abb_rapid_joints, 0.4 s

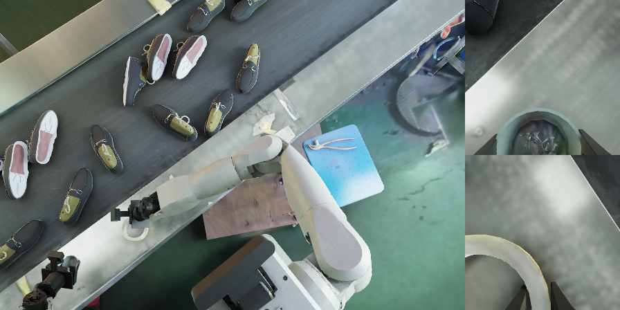R joints -60 -19 94 88 -78 -42 -19, 532 191 34, 27 47 -84, 86 -51 0, 16. L joints 54 84 -84 -98 56 19 27, 521 445 85, 41 -42 -81, -71 -70 0, 51. Camera 158 -1 1404, 24 -19 -95, -62 -79 0
T_ROB_R: MoveAbsJ [-60.4,-18.6,93.7,88.2,-77.5,-42.4,-18.8], vmax, fine, tool0;
T_ROB_R: g_MoveTo 15.8;
T_ROB_L: MoveAbsJ [53.9,83.9,-84.5,-97.6,56.2,18.8,27.0], vmax, fine, tool0;
T_ROB_L: g_MoveTo 51.1;

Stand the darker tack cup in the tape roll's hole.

T_ROB_R: MoveAbsJ [-60.5,-18.1,94.3,86.9,-76.8,-41.8,-17.5], vmax, fine, tool0;
T_ROB_R: g_MoveTo 0.0;
T_ROB_L: MoveAbsJ [53.9,84.0,-84.5,-97.7,56.3,18.8,27.0], vmax, fine, tool0;
T_ROB_L: g_MoveTo 40.7;
